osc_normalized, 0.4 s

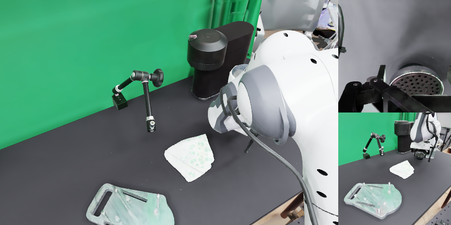R 553 -247 37, 9 -23 -97, 87 50 -3, 84. Camera 79 272 871, 59 -27 -76, -42 -91 0

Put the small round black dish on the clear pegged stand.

[0.035, -0.075, -0.043, 0.009, -0.007, -0.012, -1.00]
